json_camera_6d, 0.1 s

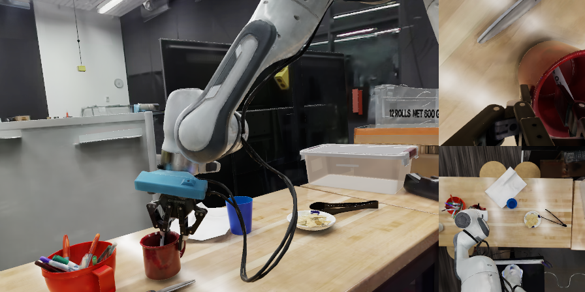R -102 220 655, -10 99 14, -98 -12 17, 30. Camera 350, -7 -99 -11
{"arm": {"position": [-0.102, 0.220, 0.655], "rotation": [-0.184, 0.115, -0.976, -0.978, -0.123, 0.170], "gripper": 0.030}}

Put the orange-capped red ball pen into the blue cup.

{"arm": {"position": [-0.099, 0.179, 0.649], "rotation": [-0.182, 0.116, -0.976, -0.978, -0.122, 0.168], "gripper": 0.030}}
